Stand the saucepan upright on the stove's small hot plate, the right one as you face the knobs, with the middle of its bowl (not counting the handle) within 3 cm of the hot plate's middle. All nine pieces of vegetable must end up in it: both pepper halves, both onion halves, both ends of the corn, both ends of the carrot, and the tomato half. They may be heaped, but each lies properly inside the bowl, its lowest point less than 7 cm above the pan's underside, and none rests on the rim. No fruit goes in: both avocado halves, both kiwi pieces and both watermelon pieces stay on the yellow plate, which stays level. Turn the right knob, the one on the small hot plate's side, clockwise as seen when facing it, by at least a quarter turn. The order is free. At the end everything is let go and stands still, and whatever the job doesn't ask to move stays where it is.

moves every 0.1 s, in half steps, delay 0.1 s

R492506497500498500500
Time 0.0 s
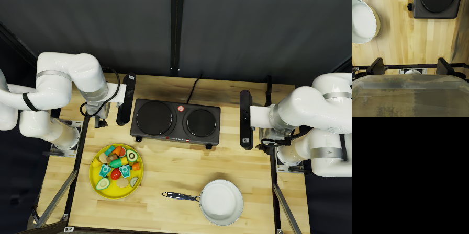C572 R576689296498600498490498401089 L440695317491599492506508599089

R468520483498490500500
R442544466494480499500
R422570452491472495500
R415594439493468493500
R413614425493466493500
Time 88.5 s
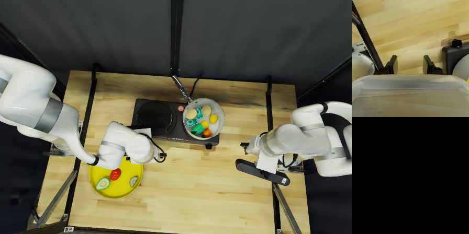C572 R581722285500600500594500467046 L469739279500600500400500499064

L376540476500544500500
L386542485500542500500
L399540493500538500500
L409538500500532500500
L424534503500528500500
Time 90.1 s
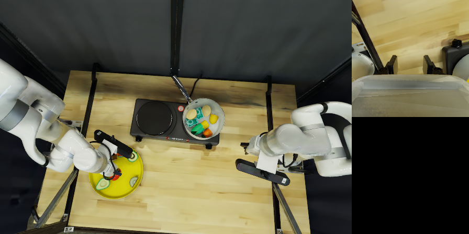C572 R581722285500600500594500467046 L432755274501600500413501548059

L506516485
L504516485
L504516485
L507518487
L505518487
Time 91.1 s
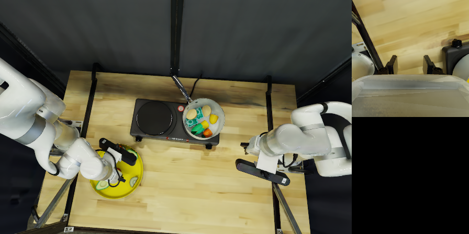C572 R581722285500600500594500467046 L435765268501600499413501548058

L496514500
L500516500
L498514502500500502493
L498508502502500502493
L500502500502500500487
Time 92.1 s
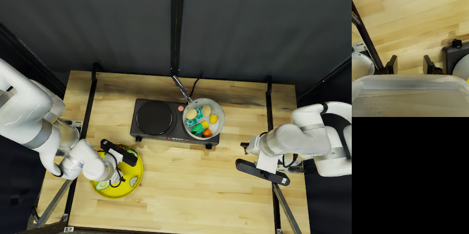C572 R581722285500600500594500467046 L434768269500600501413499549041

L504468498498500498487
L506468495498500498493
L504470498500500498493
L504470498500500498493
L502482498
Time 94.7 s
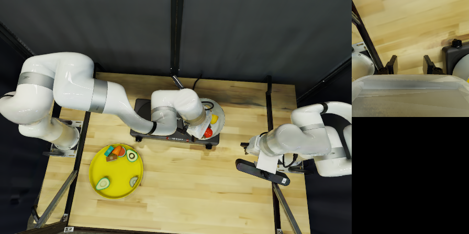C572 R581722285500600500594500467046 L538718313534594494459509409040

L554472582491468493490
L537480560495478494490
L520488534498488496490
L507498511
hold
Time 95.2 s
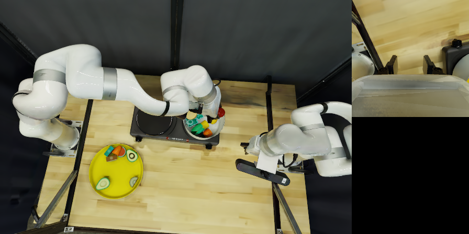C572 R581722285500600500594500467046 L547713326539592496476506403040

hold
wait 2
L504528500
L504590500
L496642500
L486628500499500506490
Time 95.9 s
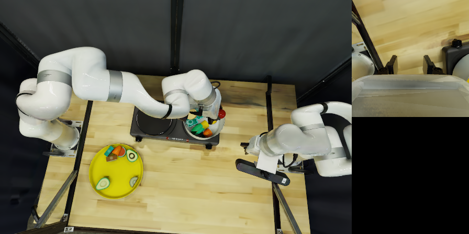C572 R581722285500600500594500467046 L547731326539592496476506403040

L490560499
L498510498
L502496500
hold
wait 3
L500500500500500500514
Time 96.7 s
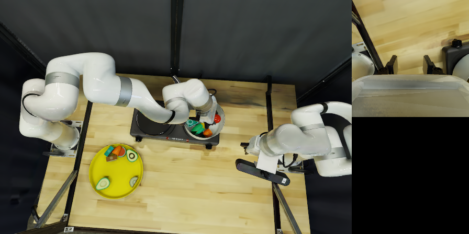C572 R581722285500600500594500467046 L547736326538592495476505403040

L500498500500500500512
L500498500500500500509
hold
hold
hold
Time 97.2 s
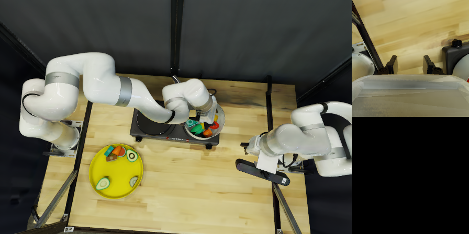C572 R581722285500600500594500467046 L547736326538592495476505403051

hold
L500476500
L500434500
L504420502
L504452502
L500492500
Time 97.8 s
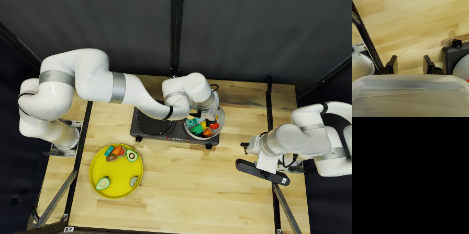C572 R581722285500600500594500467046 L547724326539592495476505403051

hold
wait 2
L496502496
L484504482498498504500
L465502460497494506500
L447502444497494508500
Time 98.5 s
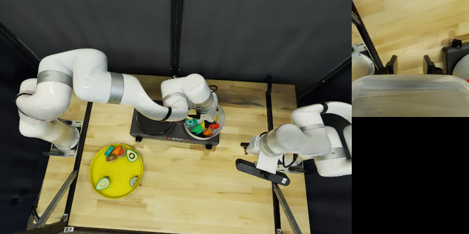C572 R581722285500600500594500467046 L543725322536593495479503402051

L426506432497492512500
L409510424498490514500
L392512420498490516500
L374516422498488518500
L361522425500486518500
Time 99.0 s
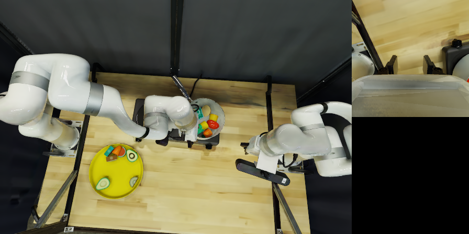C572 R581722285500600500594500467046 L518729302523597496490498401051

L349526432504486518500
L341530444506486517500
L338534456506486515500
L338540470508486513500
L341542482510486513500
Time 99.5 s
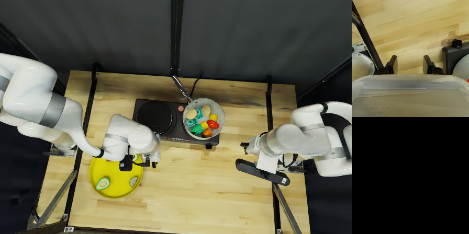C572 R581722285500600500594500467046 L477738287508600503506503400051

L350542493510488513500
L366542503509490509500
L380540510509490507500
L397536514509490507500
L419530515509494505500
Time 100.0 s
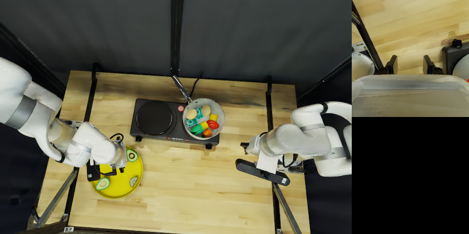C572 R581722285500600500594500467046 L443748288498599513517513402051

L443524512506496501500
L467514508
L486504502
hold
hold
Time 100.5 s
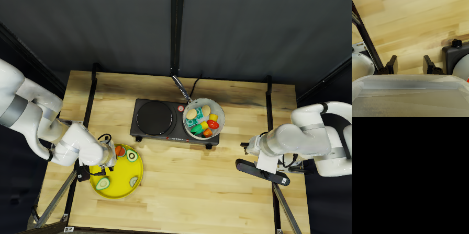C572 R581722285500600500594500467046 L434752290497599515519516403051

hold
hold
L508506503500500500514
L515512506500500502514
L513516509500500502510
L513516509
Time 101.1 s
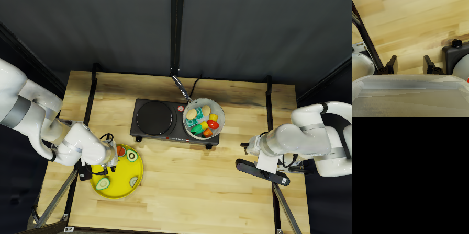C572 R581722285500600500594500467046 L437754291497599515518515403064

L513518511
L513518509
L511518509
L511518509
L507520507
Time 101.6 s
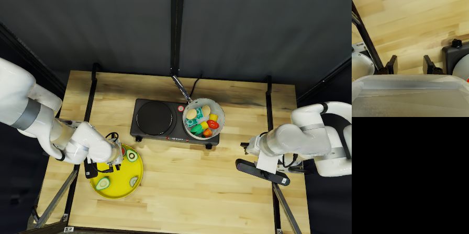C572 R581722285500600500594500467046 L441758293497599515518515403064

L505522506
L501524506
L499526506
L496524504
L494522505
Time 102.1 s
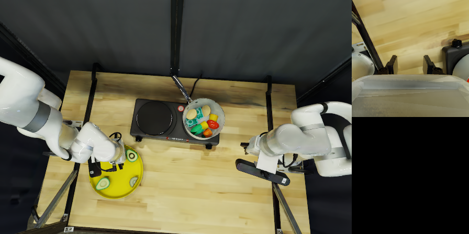C572 R581722285500600500594500467046 L442763294497599515518515403064

L496516504
L496512502
L501506490
L503502477
L504500483
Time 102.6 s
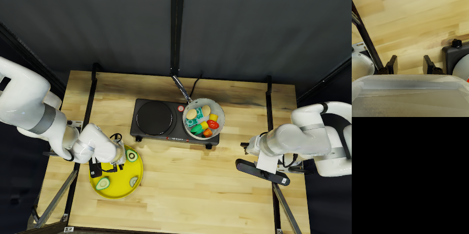C572 R581722285500600500594500467046 L442766292497599515518515403064

L503500490
L503502488
L503502492
L500502496
L488502501
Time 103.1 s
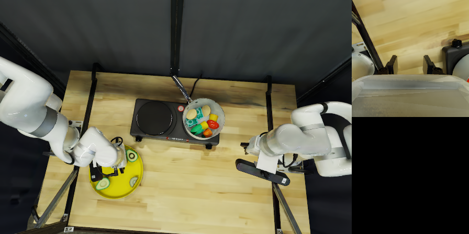C572 R581722285500600500594500467046 L442766290497599515518515403065

L477502507
L481502506
L490504503
L494506501
L494504501500500500493
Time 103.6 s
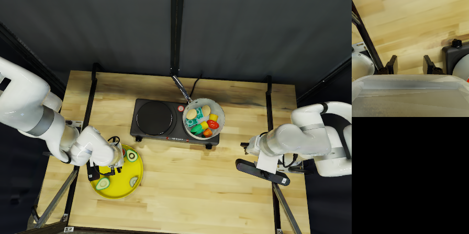C572 R581722285500600500594500467046 L439767291497599515518515403064

L496502500500500500493
L498502500500500500487
L498502500500500500487
L498500500500500500487
L500500500500500500487
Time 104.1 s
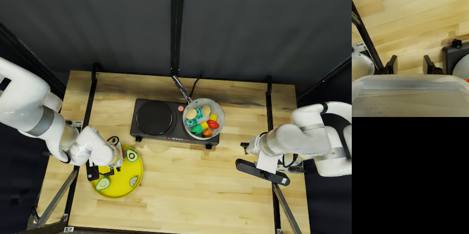C572 R581722285500600500594500467046 L438767291497599515519515403048

L500500500500500500487
L500500500500500500487
L500488500500500500487
L500476498500500500493
L504470496500500500493
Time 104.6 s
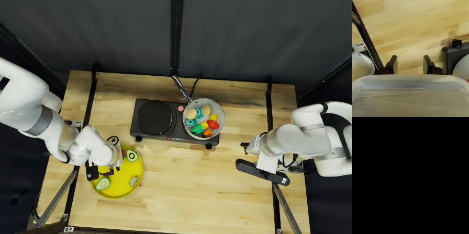C572 R581722285500600500594500467046 L438765291496599515518516403045

L506476497500500498493
L506476497
L502472498
L504470496
L504470496
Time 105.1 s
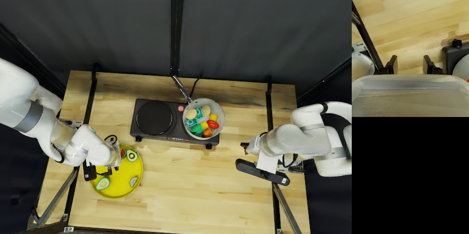C572 R581722285500600500594500467046 L438757290497599516519516403045

L504476496
L504488498
L502496500
hold
hold
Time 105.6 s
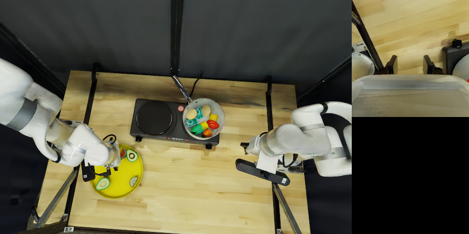C572 R581722285500600500594500467046 L438755290497599515518516403045

hold
L508496499
L532488496500496498490
L562474497497490494490
L590462498497488490490
L615452503496486486490
L636446511494484485490
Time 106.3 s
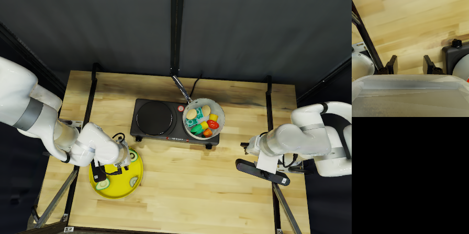C572 R581722285500600500594500467046 L457747290503599513528512405045

L652440523494480485490
L661436538496478482490
L665434552498478480490
L662436566498478480490
L656438577498480480490
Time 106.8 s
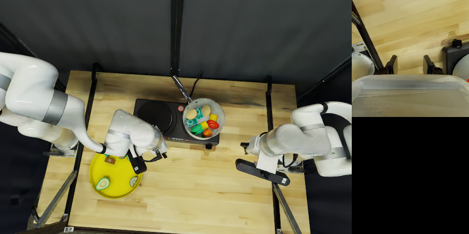C572 R581722285500600500594500467046 L498730302517598512547502412045

L645442588500480482490
L627446592500480482490
L611452592500482482490
L590460586500484486490
L571470573501486490490
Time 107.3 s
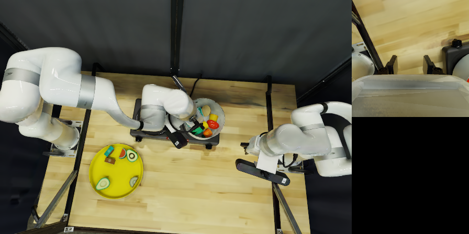C572 R581722285500600500594500467046 L531715328531594516563493422045

L550478555501490492490
L528488533499496494490
L512496513
L502500502
hold
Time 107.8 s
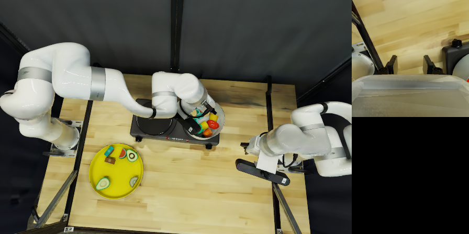C572 R581722285500600500594500467046 L536713334533593517565491424045

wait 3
L502530500
L504592502
L496646500
L488630499501500506490
L488562499
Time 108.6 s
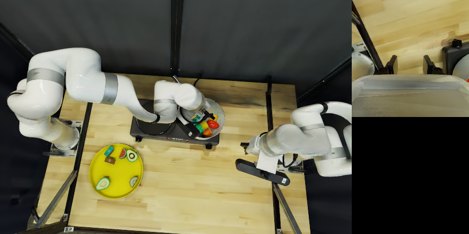C572 R581722285500600500594500467046 L536735334533593517565491424045

L498510500
hold
hold
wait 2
L500498500500500500514
L500498500500500500512
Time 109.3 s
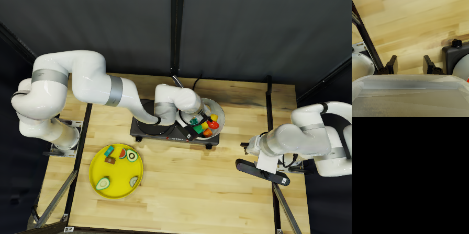C572 R581722285500600500594500467046 L536736334533593517565491424047

L500498500500500500509
hold
hold
hold
L500476502
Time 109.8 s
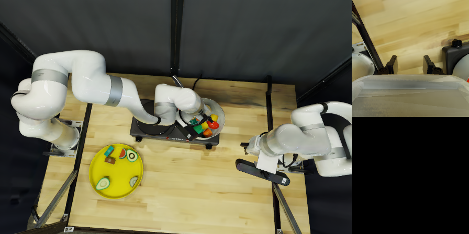C572 R581722285500600500594500467046 L536736334533593517565491424055

L500432502
L504416500
L506450497
L502490498
hold
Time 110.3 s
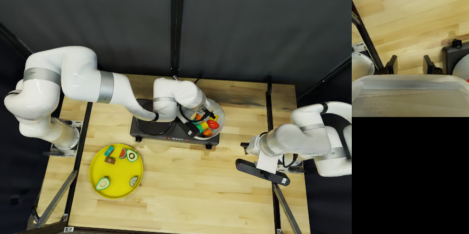C572 R581722285500600500594500467046 L536724334533593517565491424055

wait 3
L485498506498498502500
L444484518497494510500
L393464530494490519500
L352450529488488521500
L325450520485488524500
